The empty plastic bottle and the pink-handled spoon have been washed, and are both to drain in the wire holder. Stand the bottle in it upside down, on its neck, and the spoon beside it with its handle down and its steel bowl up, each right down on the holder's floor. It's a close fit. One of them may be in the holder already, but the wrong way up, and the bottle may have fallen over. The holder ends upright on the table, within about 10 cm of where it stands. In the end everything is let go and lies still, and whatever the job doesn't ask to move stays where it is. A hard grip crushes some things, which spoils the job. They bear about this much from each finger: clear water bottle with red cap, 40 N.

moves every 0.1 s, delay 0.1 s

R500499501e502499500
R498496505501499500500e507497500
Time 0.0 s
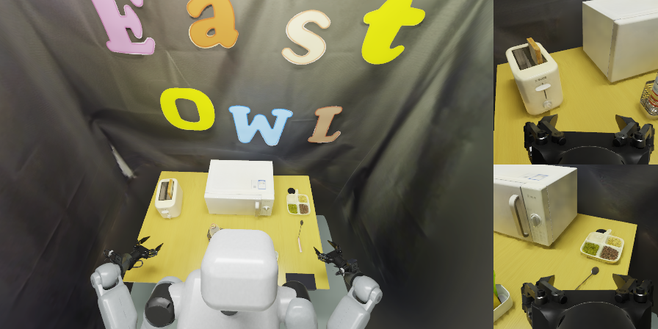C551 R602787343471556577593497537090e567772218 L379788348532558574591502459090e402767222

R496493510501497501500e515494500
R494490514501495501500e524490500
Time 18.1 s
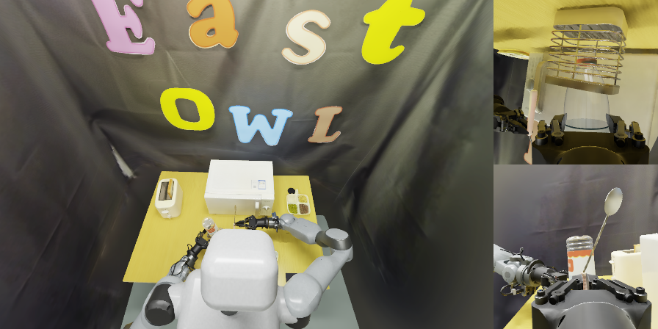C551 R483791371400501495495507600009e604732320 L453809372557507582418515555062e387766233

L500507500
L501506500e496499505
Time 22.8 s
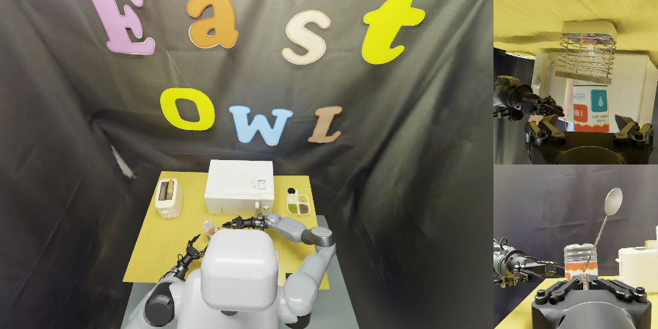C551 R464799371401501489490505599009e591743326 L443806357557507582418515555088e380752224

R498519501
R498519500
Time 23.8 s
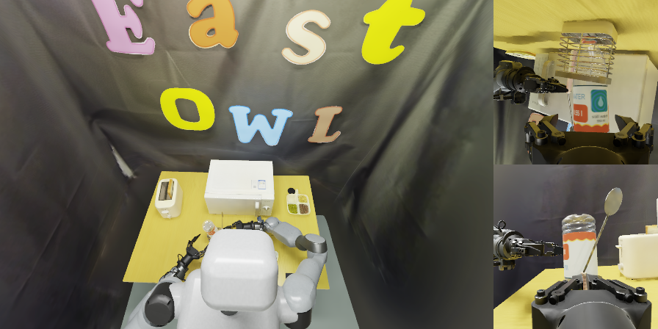C551 R464812371401501490490506599009e585755322 L443806357557507582418515555089e380752224

R498505500e494512493
R498504501
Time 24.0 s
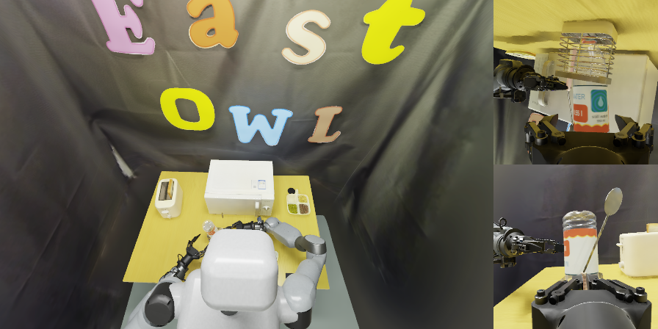C551 R464813371401501489489506599009e584756321 L443806357557507582418515555089e380752224

R498505500
R499504500
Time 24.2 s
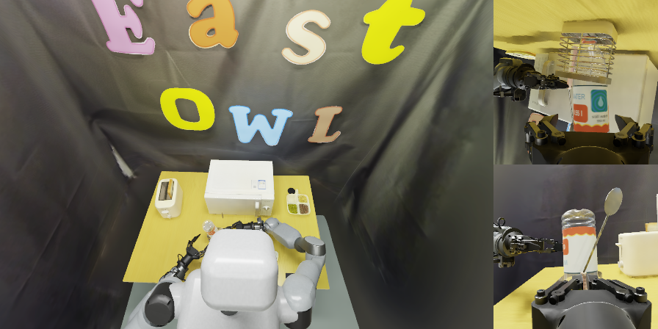C551 R464814371401501490490506599009e583758320 L443806357557507582418515555089e380752224

R498502500
Re497505496
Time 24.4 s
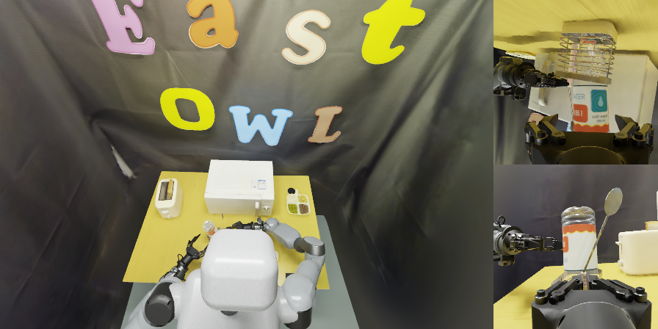C551 R464815371401501490490506599009e583758320 L443806357557507582418515555089e380752224

Re498505496
hold
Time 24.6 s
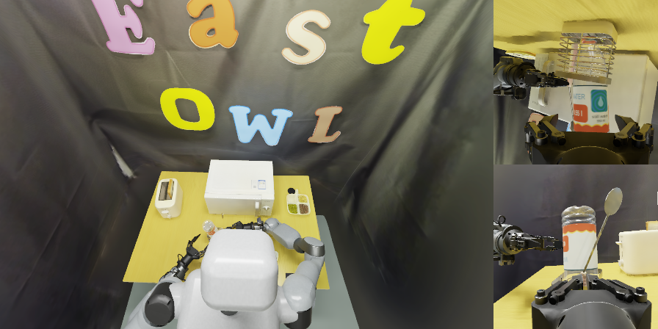C551 R463815371401501489490506599009e582759320 L443806357557507582418515555089e380752224

hold
hold
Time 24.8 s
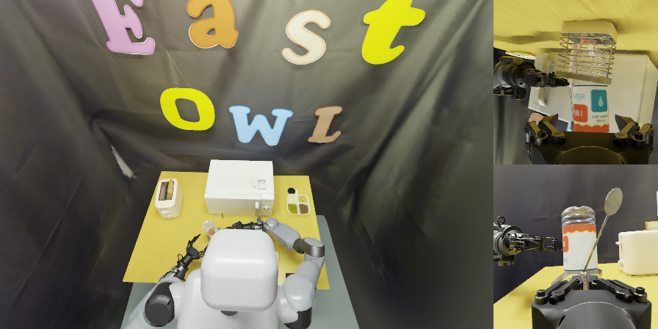C551 R463815371401501490490506599009e582759319 L443806357557507582418515555089e380752224

hold
hold
hold
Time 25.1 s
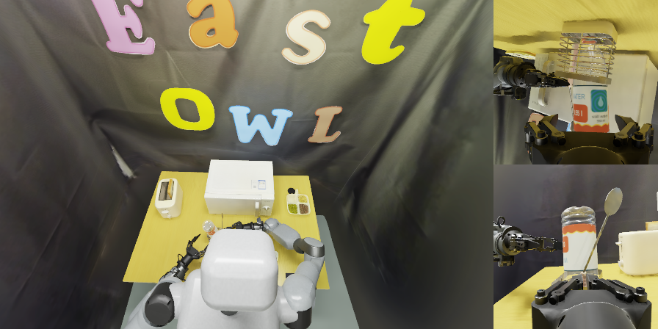C551 R463815371401501490490506599009e582759319 L443806357557507582418515555089e380752224

hold
hold
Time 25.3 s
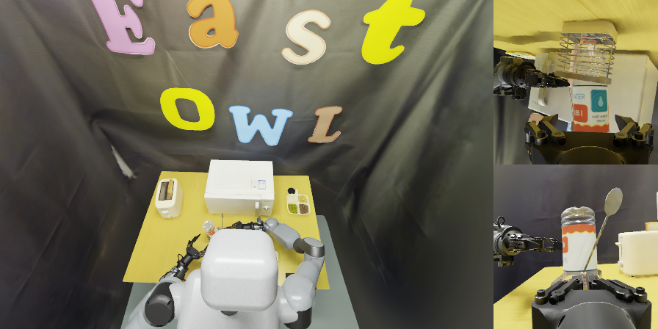C551 R463815371401501490490506599009e582759319 L443806357557507582418515555089e380752224

hold
R501500500500499500514
R500500500500499500513
R500499501500500500511
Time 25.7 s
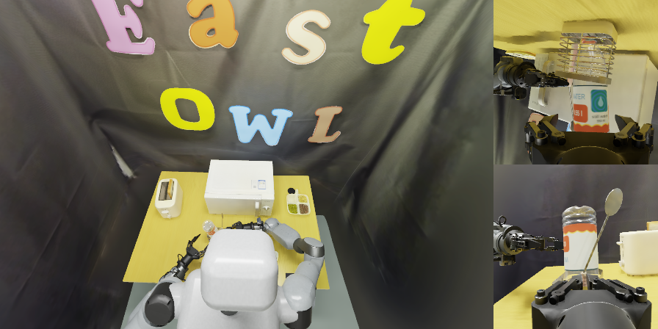C551 R463815371401501489489506599014e582760319 L443806357557507582418515555089e380752224

hold
hold
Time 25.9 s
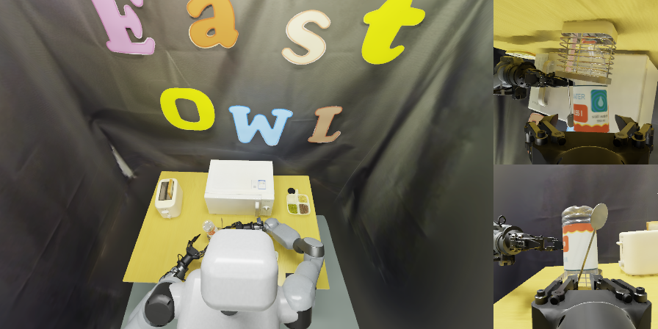C551 R463815371401501489489506599021e582760319 L443806357557507582418515555089e380752224

hold
hold
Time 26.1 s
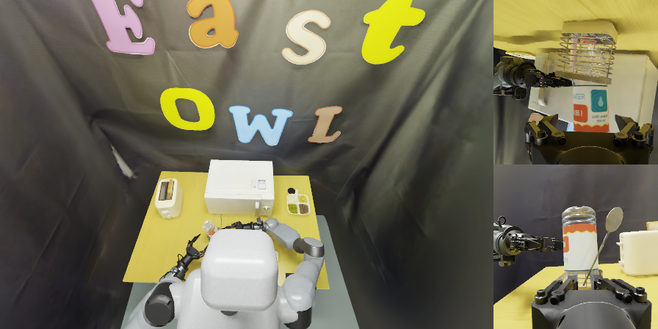C551 R463815371401501489489506599021e582760320 L443806357557507582418515555089e380752224

R511498501
R520496502
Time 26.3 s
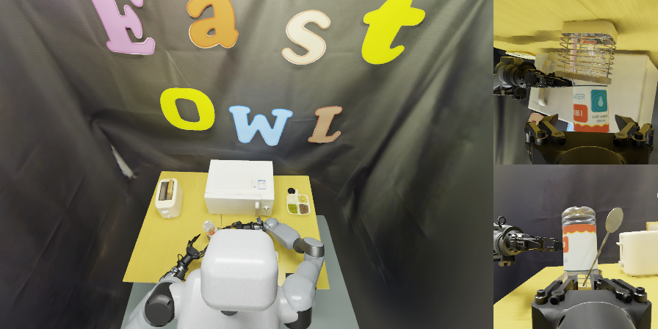C551 R464814371401501489489506599021e582759319 L443806357557507582418515555089e380752224

R529489504
R531482504
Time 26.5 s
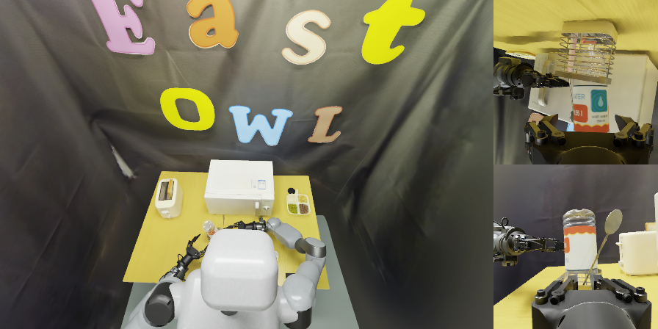C551 R468813371401501489489506599021e585758319 L443806357557507582418515555089e380752224

R533478504
R533478504
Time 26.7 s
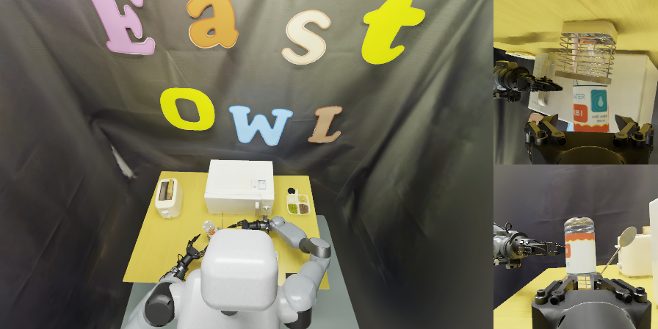C551 R474810372401501489489506599021e589756318 L443806357557507582418515555089e380752224

R521487502e514494491
R508496501e505500494
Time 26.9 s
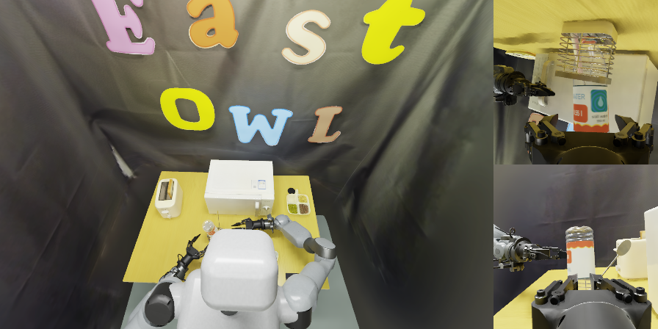C551 R480806373401501489489506599021e593753316 L443806357557507582418515555089e380752224

R500500498
R499502497
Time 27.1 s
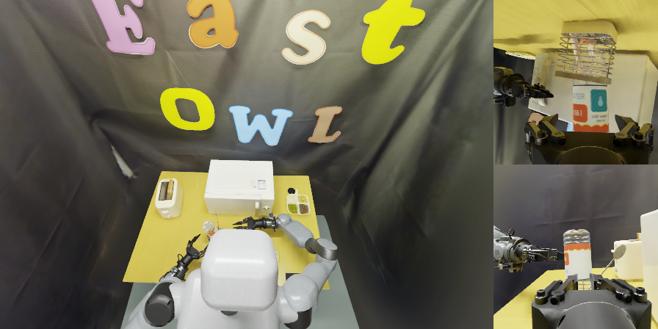C551 R481805374401501489489505599021e594753315 L443806357557507582418515555089e380752224

R499501498
R499501498
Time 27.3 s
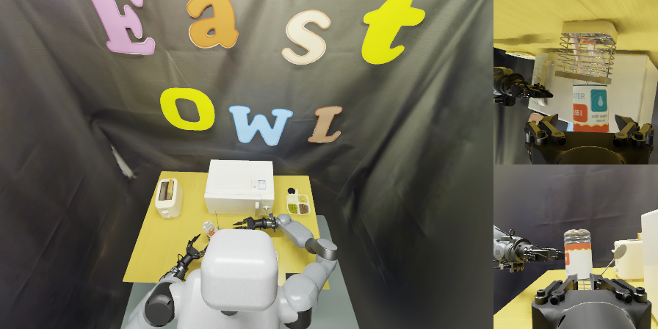C551 R481805374401501489489506599021e594753315 L443806357557507582418515555089e380752224

R499501498
hold
hold
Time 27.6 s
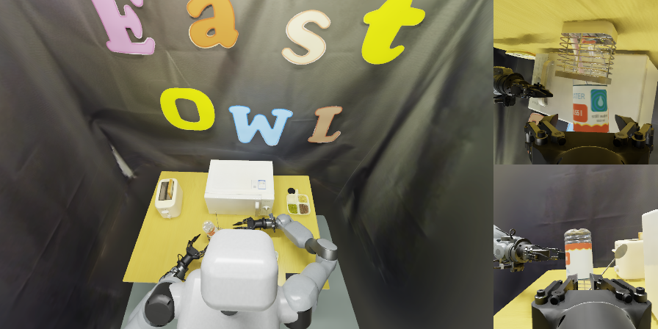C551 R481805373401501489489506599021e594753315 L443806357557507582418515555089e380752224

hold
hold
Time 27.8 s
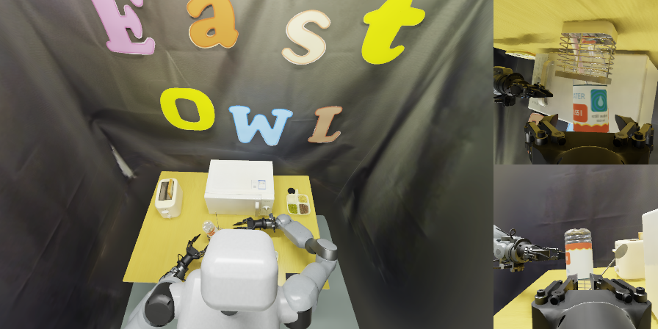C551 R481805373401501489489506599021e594753315 L443806357557507582418515555089e380752224

hold
hold
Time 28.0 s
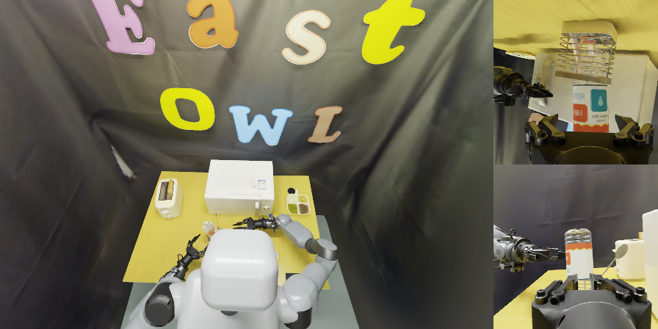C551 R481805373401501489489506599021e594753315 L443806357557507582418515555089e380752224

hold
hold
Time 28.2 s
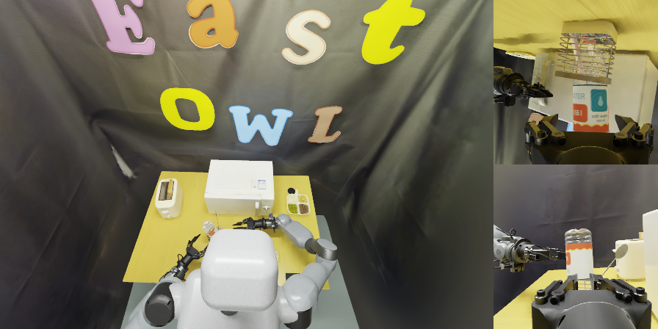C551 R481805373401501489489506599021e594753315 L443806357557507582418515555089e380752224

hold
hold
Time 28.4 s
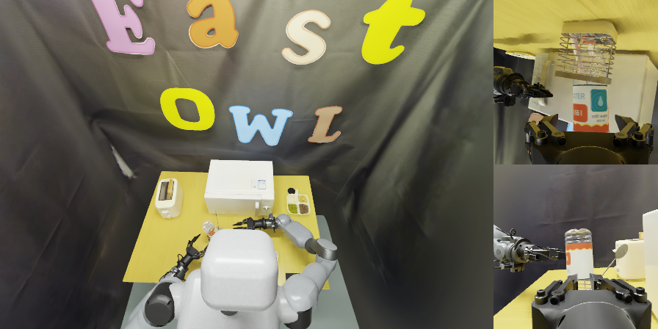C551 R481805373401501489489506599021e594753315 L443806357557507582418515555089e380752224

hold
hold
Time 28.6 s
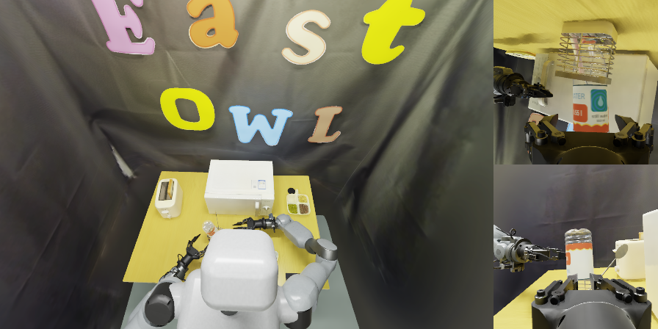C551 R481805373401501489489506599021e594753315 L443806357557507582418515555089e380752224

done
